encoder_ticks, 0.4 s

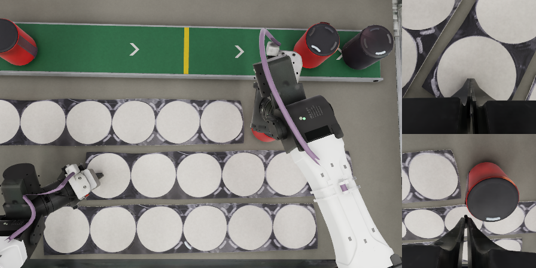R joints 20 117 110 -66 8 24, 411 -170 141, 30 -3 -95, -10 -100 0, 5. L joints 1 85 26 7 46 45, 283 207 21, 43 -71 -55, -86 -51 0, 0. Camera 303 -12 878, 10 -3 -99, 1 -100 3
2271,3378,3300,1296,2140,2319,5,2062,3019,2340,2129,2572,2557,0

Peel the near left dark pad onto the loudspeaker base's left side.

2258,3374,3270,1344,2131,2248,0,2059,3033,2340,2127,2557,2557,0
